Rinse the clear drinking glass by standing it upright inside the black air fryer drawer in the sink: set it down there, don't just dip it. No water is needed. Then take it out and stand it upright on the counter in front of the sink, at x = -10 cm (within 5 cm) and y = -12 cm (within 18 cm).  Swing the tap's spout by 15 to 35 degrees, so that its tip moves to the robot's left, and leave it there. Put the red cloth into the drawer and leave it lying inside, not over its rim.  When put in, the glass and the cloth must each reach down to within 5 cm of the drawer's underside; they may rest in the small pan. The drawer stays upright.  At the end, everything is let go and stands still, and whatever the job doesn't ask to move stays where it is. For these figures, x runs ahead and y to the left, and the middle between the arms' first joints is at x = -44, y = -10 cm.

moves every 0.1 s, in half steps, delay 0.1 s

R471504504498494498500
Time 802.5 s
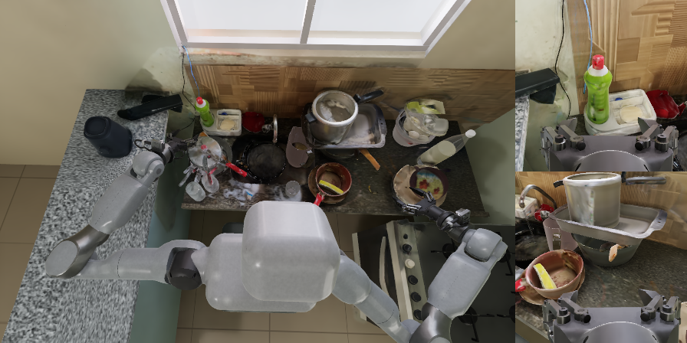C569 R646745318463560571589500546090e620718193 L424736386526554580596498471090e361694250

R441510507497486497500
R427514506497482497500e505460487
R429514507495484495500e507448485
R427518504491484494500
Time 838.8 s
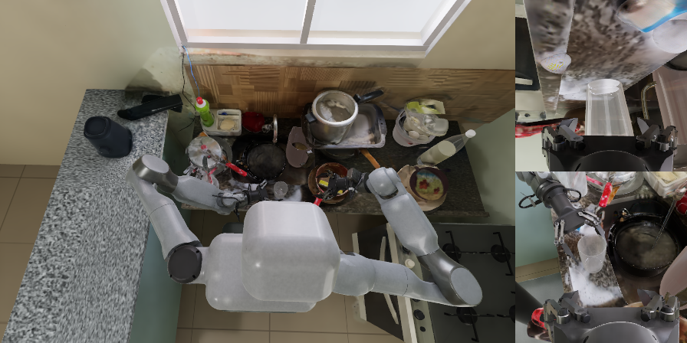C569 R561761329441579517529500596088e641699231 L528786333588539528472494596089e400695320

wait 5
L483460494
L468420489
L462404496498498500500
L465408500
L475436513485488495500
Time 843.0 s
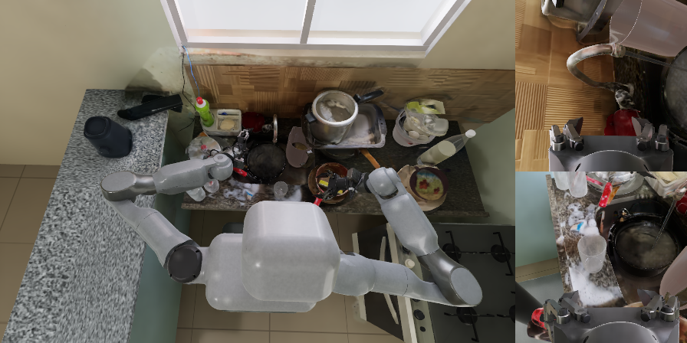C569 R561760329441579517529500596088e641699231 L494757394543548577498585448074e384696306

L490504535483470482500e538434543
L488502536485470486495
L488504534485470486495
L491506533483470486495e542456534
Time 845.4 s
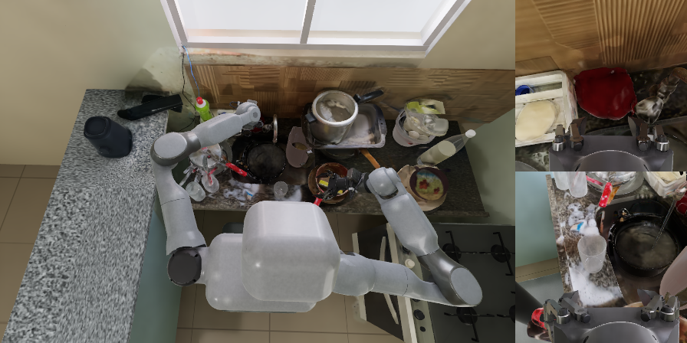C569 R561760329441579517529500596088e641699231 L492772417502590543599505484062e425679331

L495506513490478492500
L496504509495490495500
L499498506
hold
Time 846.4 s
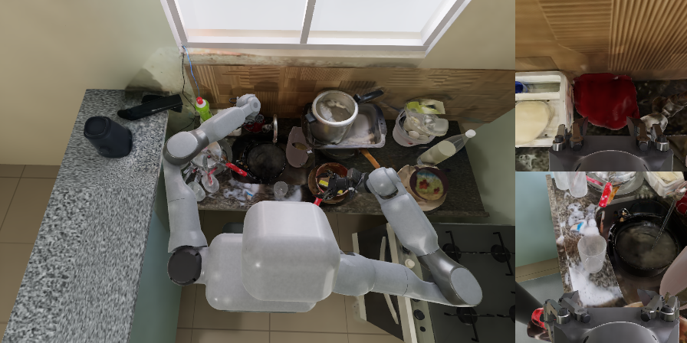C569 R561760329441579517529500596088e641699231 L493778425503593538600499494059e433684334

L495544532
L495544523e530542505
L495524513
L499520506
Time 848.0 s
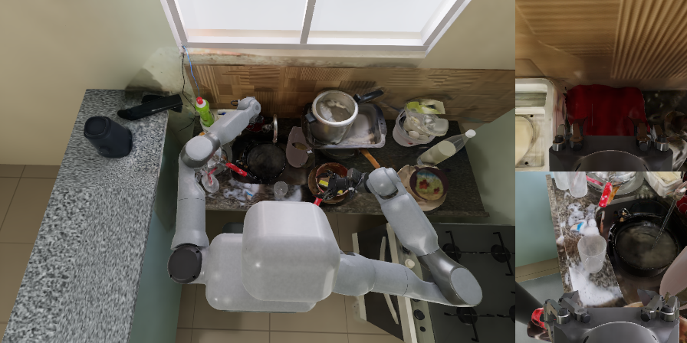C569 R561760329441579518529500596088e641699231 L494792433504592539600498495059e442695335

L492516492
L492516492
L492516492
L492516492
L492516492497498503460
L492512490497498503460
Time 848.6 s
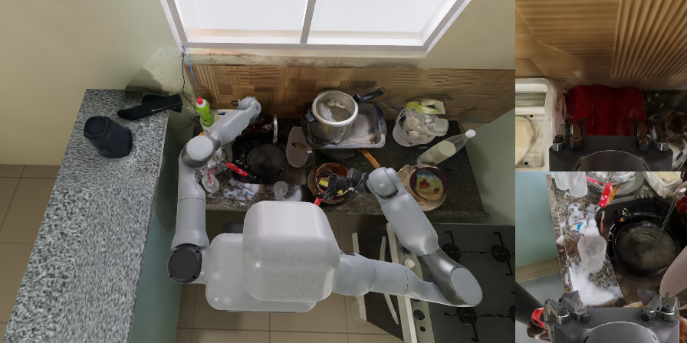C569 R561760329441579518529500596088e641699231 L494792433504592539600498495055e443694335

L490512492497500503460
L492514492498500502462
L492512492498500502462
L492512492498500502462
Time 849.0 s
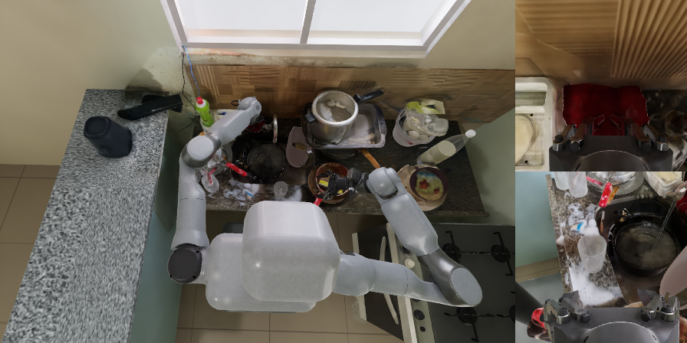C569 R561760329441579517529500596088e641699231 L494792432503592538600499495039e443694335

L492512492
L492512492
L492510492
L492508492
L500500500500500500490
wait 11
L498474498
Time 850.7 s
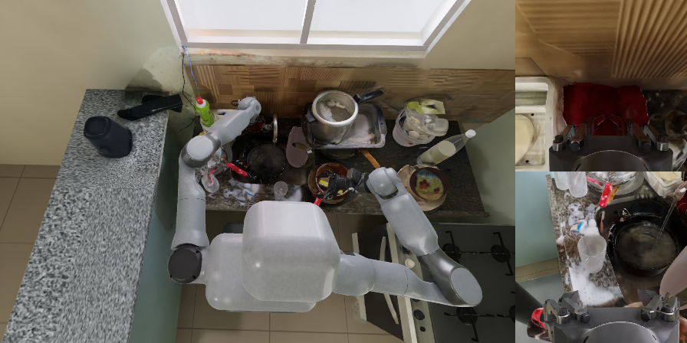C569 R561760329441579517529500596088e641699231 L493792432503592538600498496039e443693335

L498446498
L500414498
L499396496
L495390485
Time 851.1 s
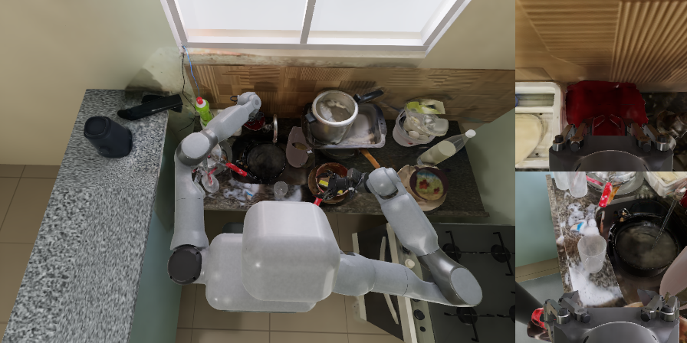C569 R561760329441579518529500596088e641699231 L494780431504593537600498496031e440686335

L490394473502500502477
L495440478
L500500500
L500500500
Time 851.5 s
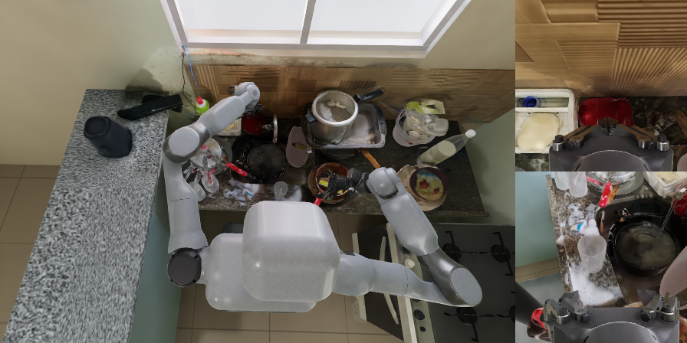C569 R561760329441579518529500596088e641699231 L493764428503592539600498496000e436673333

L498490498
L500484502
L500500500
hold
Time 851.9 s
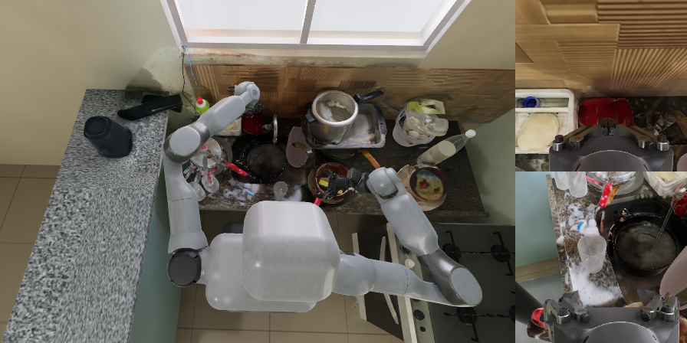C569 R561760329441579518529500596088e641699231 L492763428503592538600498496000e436673333

Le494508501
Le492508500
Le492508500
L500530500500500500540
L502560500500500500540
L500562498500500502540
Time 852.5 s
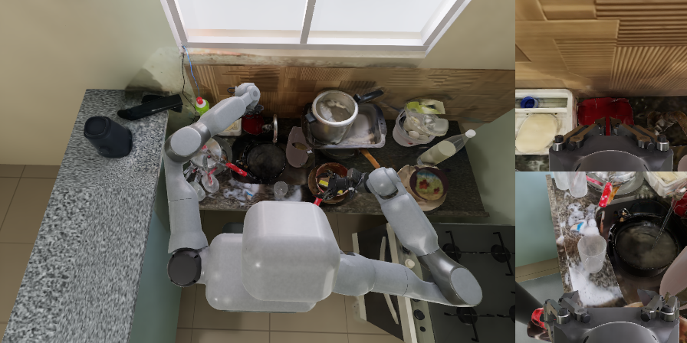C569 R561760329441579518529500596088e641699231 L493766429503592539600498496018e437675333

L502560500499500504528e500560508
L503564505500500502515e503568507
L507564495497500497507
L500550502
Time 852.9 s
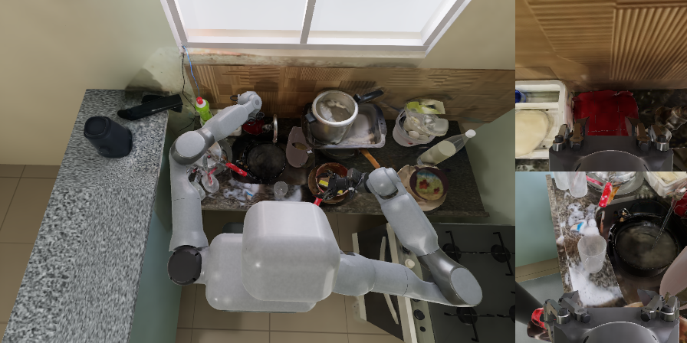C569 R561760329441579518529500596088e641699231 L493780428502592538600500495054e438685335

L501542506
L499542504
L500528502
L500520502
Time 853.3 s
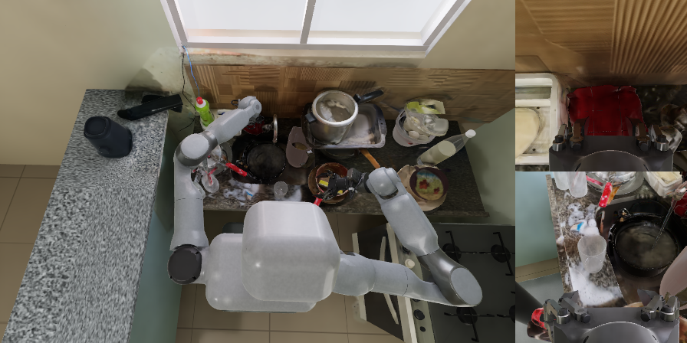C569 R561760329441579518529500596088e641699231 L493788429502593538600499495055e440690335

L497520503
L498520502
L498516500
L500516498
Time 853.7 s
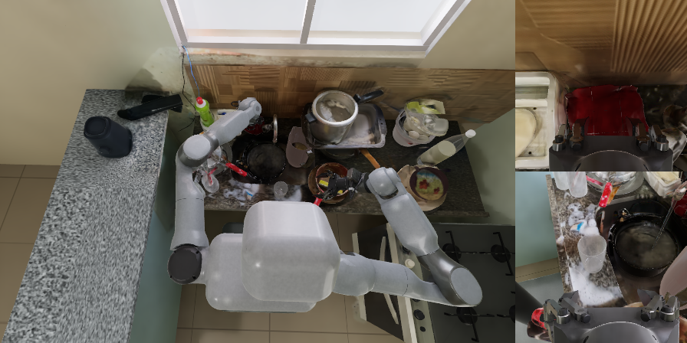C569 R561760329441579518529500596088e641699231 L493790430502592538600499495055e441692335

L500520498
L499524496
L497524493
L498522491
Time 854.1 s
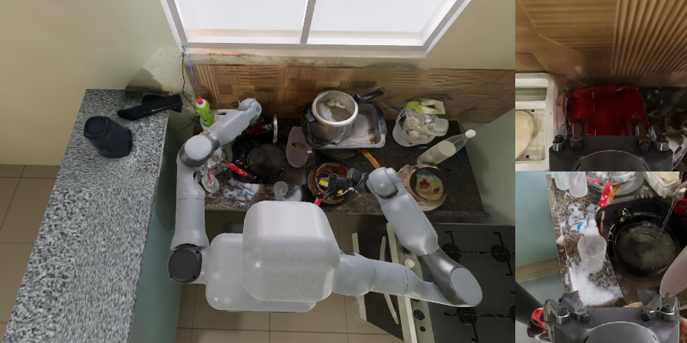C569 R561760329441579518529500596088e641699231 L493791431503592539600499496055e442693335

L498520489
L498520489
L498520489
L498520489
L498518489
L499518487
L499520487
L499520487
L499518487
L499518487
L499520487
L499520487
L499518487
L499518487
L499520487
L499518487
L498522489
L498522489
L499520487
L497520487
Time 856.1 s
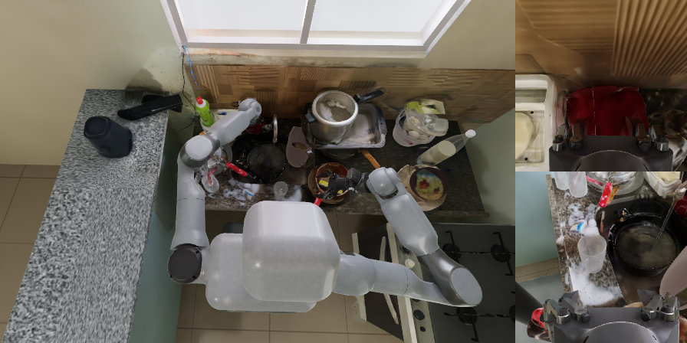C569 R561760329441579518529500596088e641699231 L494792432503592540600499496056e442693335

L498528489
L498530491
L496530489
L497528485
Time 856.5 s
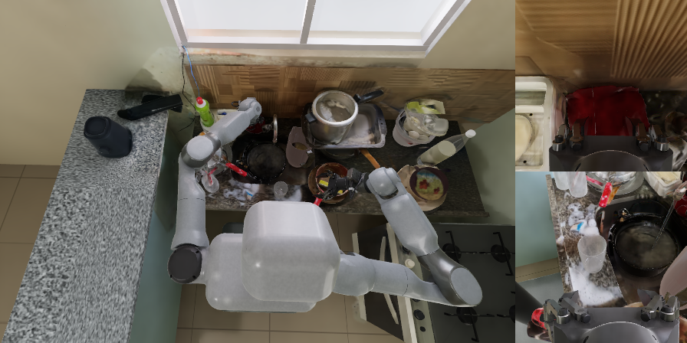C569 R561760329441579518529500596088e641699231 L494792433503592540600499496056e443694335

L495528485495502503460
L495528485495502503460
L500526484496502501460
L497528479493502503465
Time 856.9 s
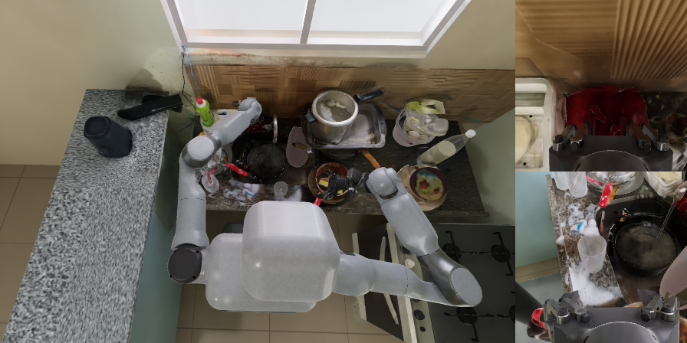C569 R561760329441579518529500596088e641699231 L494792433503591540600499496036e443694335

L496526481495500503465
L498526481496500501465
L498526481
L498526483
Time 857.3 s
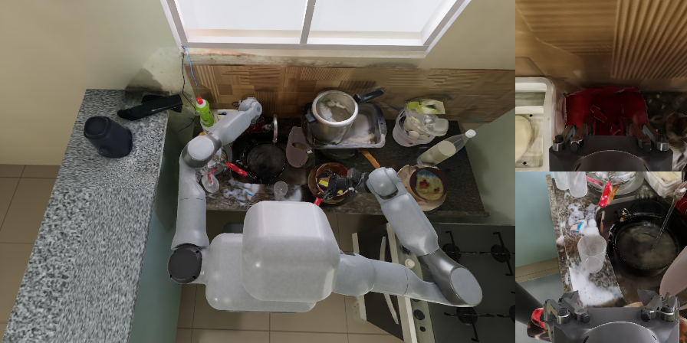C569 R561760329441579518529500596088e641699231 L494792433502591540600499496036e443694335

L498526483494502501490
L498526483496502501490
L500500500500500500490
hold
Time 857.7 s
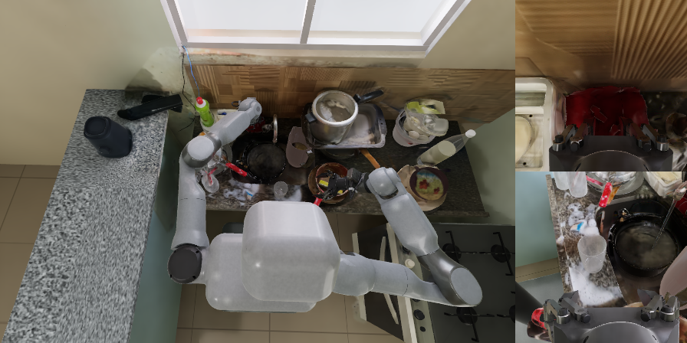C569 R561760329441579518529500596088e641699231 L494792433503591540600499496036e443694335

L498502498
L501502496
L501504496
L498504498
L498504498
L500504498
L500504498
L500504498
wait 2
L498492489498502502490
L498482483495502503490
L497470485
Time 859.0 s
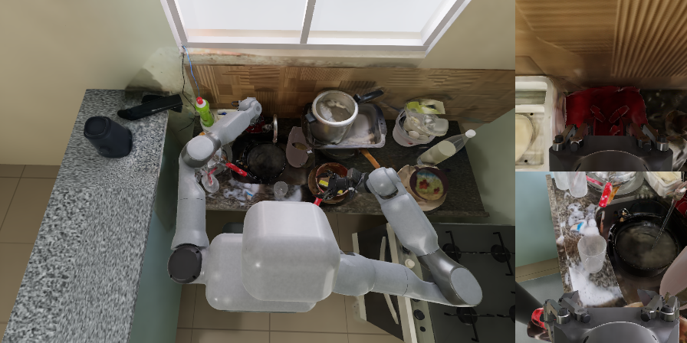C569 R561760329441579518529500596088e641699231 L493792431502592539600499496036e443693335

L497462493
L495456497
L496454499
L499468504
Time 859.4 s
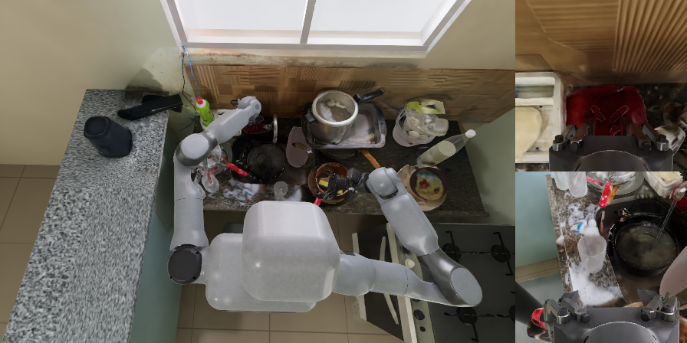C569 R561760329441579518529500596088e641699231 L492787428502593537600500495036e439690335

L501482506
L501490506
L501490506
L501490506
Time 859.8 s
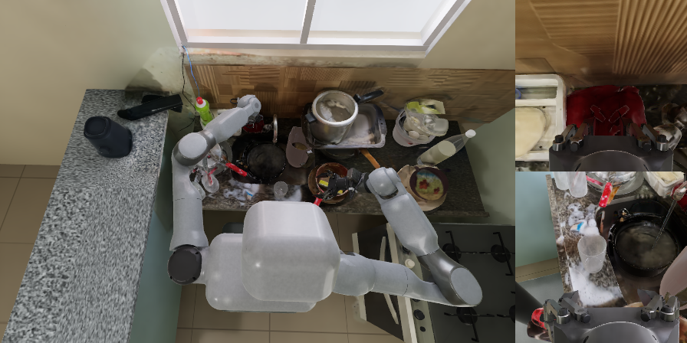C569 R561760329441579518529500596088e641699231 L492785428502593537600500495036e438688335

L501490504
L501492504
L499494504
hold
hold
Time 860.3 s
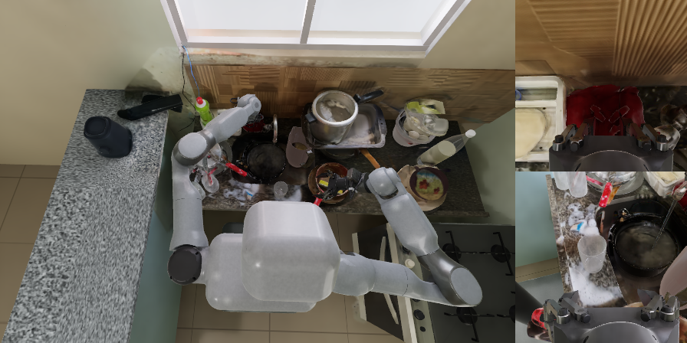C569 R561760329441579518529500596088e641699231 L492783429502593538600500495036e438688335

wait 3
L500494502
L500488502
L500486502
L500490502
L500490502
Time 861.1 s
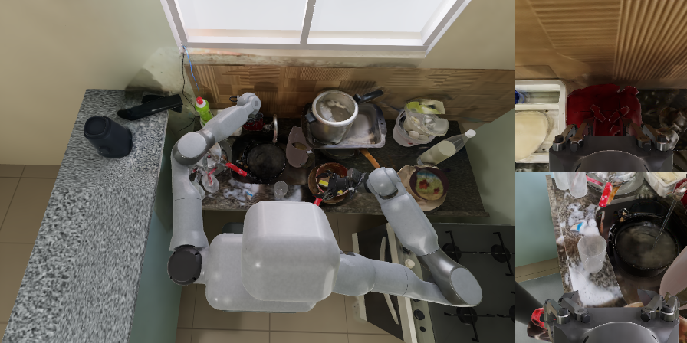C569 R561760329441579518529500596088e641699231 L492781430502592538600500495036e438686335

L500488502
L500484502498500498490
L500488502e510476500
L495488503
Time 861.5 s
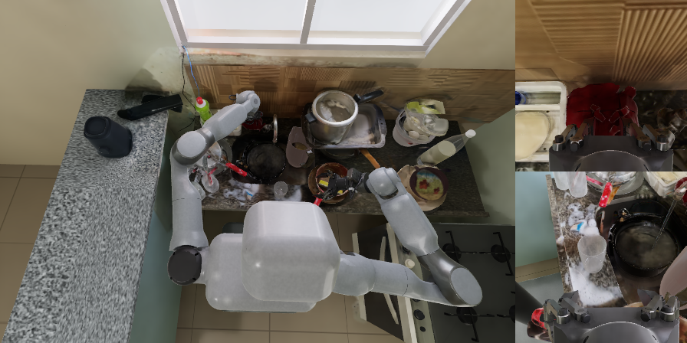C569 R561760329441579518529500596088e641699231 L492779430503593537600499495036e438684335

L498488502
L496488499
L496490499
L496492499
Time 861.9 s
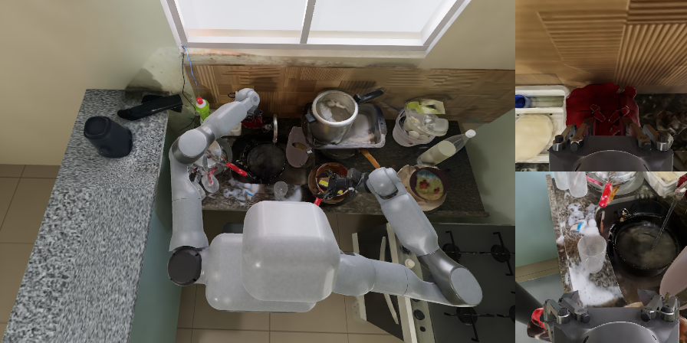C569 R561760329441579518529500596088e641699231 L491776431503593538600499495036e439680335

L496490499
L497488497
L498490498
L499492496
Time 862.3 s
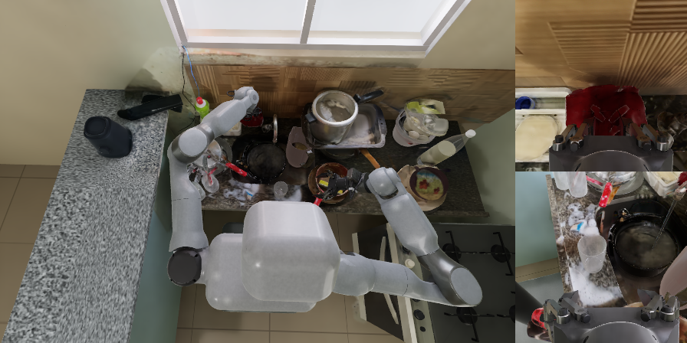C569 R561760329441579518529500596088e641699231 L490773431503593538600499495036e440677334

L497490497
L497488497
L497492497
hold
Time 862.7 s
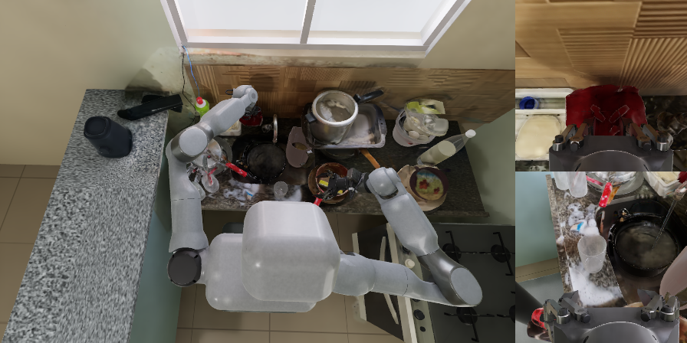C569 R561760329441579518529500596088e641699231 L489771431503593538600499496036e440674334

L503502497
L503504497
L502502498
hold
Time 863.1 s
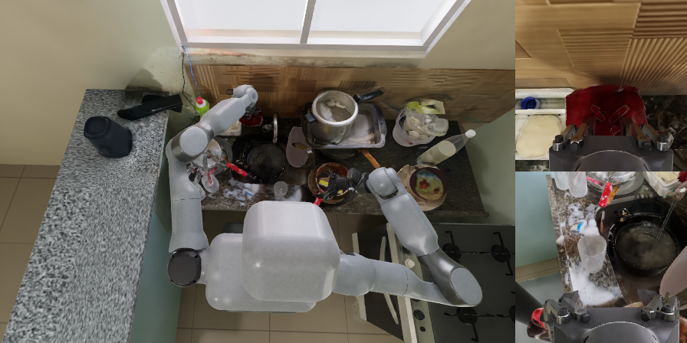C569 R561760329441579518529500596088e641699231 L489771430503593537600499495036e440672333

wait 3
L501478478
L501456457
L505458442504512501490
L507476430508524500490e415478477
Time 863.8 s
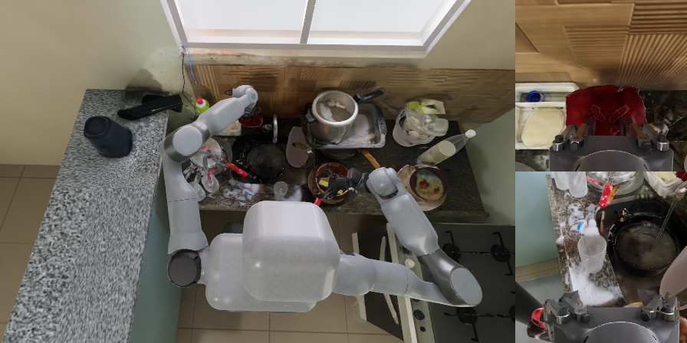C569 R561760329441579518529500596088e641699231 L489765425503592538600499494036e436668331

L505494448502518500490e433506487
L510504445503518497490
L514504438509526498490
L505506442504522499490
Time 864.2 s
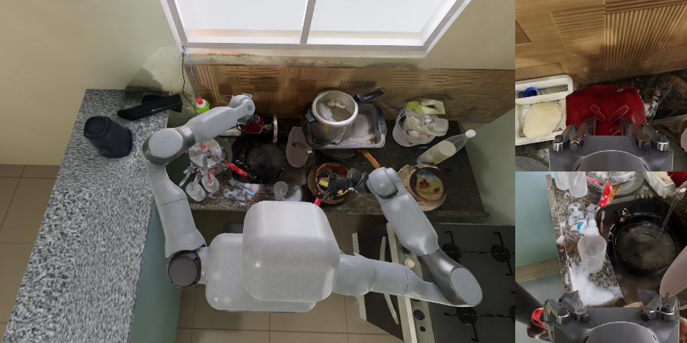C569 R561760329441579518529500596088e641699231 L490763415509590542598500479036e423665328

L514514444504518499490
L517524440504516499490
L517528442502512498490e490484490
L521534451500506498490e507488497
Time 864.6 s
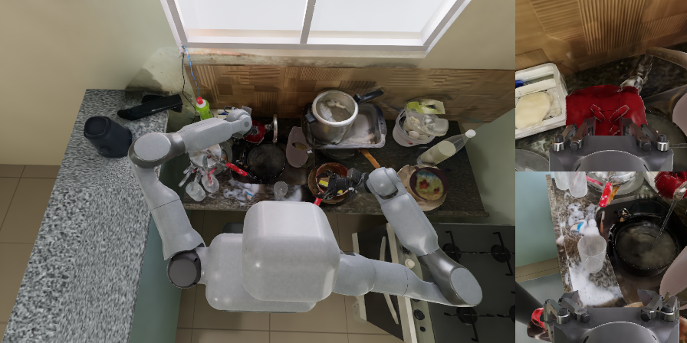C569 R561760329441579518529500596088e641699231 L493766403515589544595500467035e416664325

L523542454
L527548453
L529552451
L529552453
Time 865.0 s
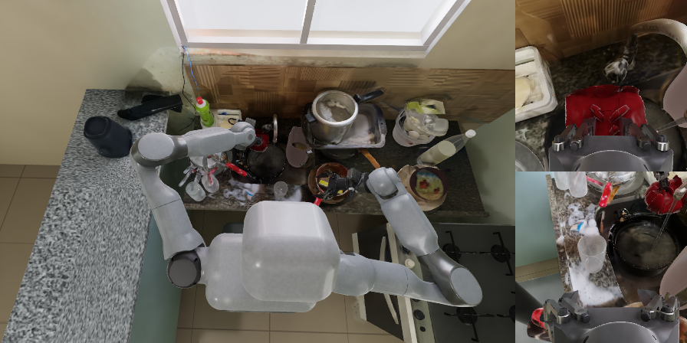C569 R561760329441579518529500596088e641699231 L498774395517588544594499466035e418664326

L529552453
L528554457
L528558459
L525556462
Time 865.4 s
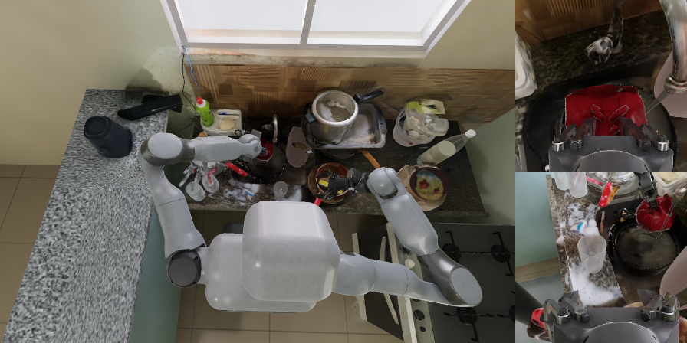C569 R561760329441579518529500596088e641699231 L504784387517588544594499466035e422669328

L519562469e513550515
L517566477e513560515
L515560479
L512558490
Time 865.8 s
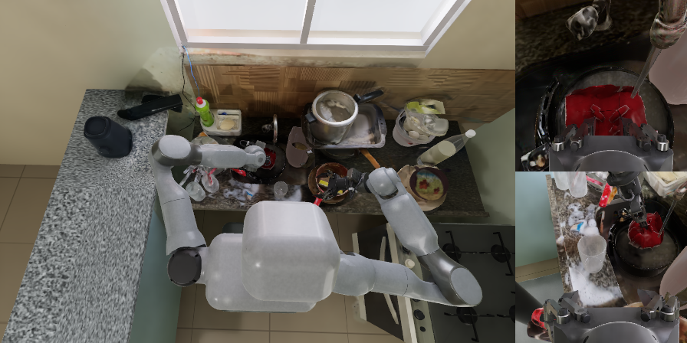C569 R561760329441579518529500596088e641699231 L508797381517589543594499466035e425678331

L507562497
L503562497
L502536498e500540502
L500526500e494538501
